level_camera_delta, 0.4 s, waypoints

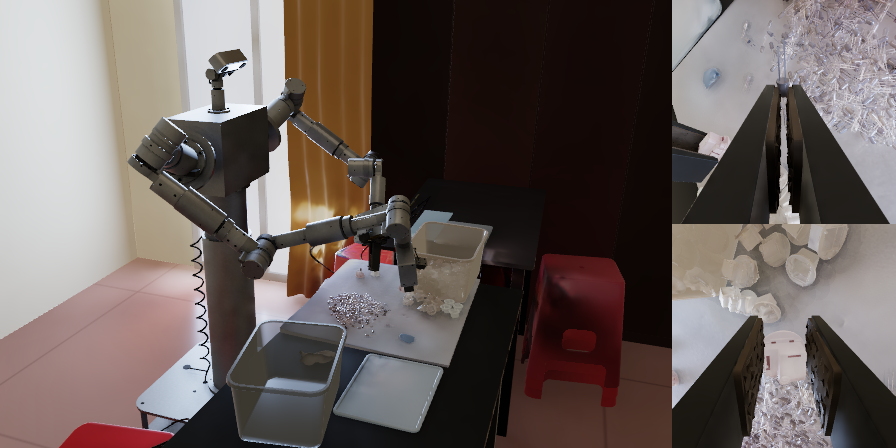R 196 753 1589, 15 90 41, 4 41 -91, 21. L 106 726 1648, -6 79 -61, -57 47 67, 2. Camera 843, 0 34 94, 100 0 0

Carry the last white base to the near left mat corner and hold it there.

R470497527530559535495 L488493529498438565499
